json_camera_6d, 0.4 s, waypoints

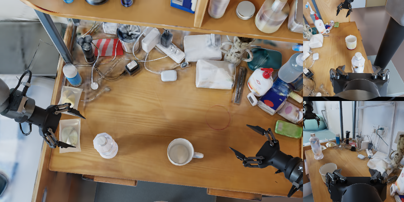R 268 109 1149, -68 -42 60, 64 -75 20, 89. L -214 93 1112, 68 37 63, -28 93 -25, 89. Camera 1330, 0 -26 -97
{"right": {"position": [0.268, 0.109, 1.149], "rotation": [-0.366, -0.517, -0.774, 0.636, -0.746, 0.198], "gripper": 0.089}, "left": {"position": [-0.214, 0.093, 1.112], "rotation": [0.675, 0.004, -0.738, -0.276, 0.929, -0.247], "gripper": 0.089}}

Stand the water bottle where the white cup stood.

{"right": {"position": [0.268, 0.110, 1.149], "rotation": [-0.366, -0.517, -0.774, 0.636, -0.746, 0.197], "gripper": 0.089}, "left": {"position": [-0.228, 0.095, 1.123], "rotation": [0.679, -0.006, -0.734, -0.264, 0.931, -0.251], "gripper": 0.089}}
